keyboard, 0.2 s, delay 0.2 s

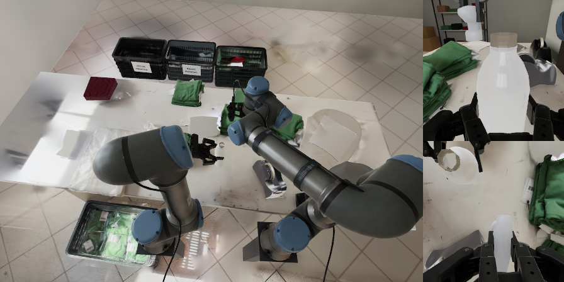R 169 857 560, 0 100 0, 16 0 99, 21. L 62 958 511, 98 21 3, 3 0 -100, 57. Camera 1865, 1 86 52, 100 -1 0

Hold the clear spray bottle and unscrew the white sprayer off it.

R> f50 e4 x21 L> x40
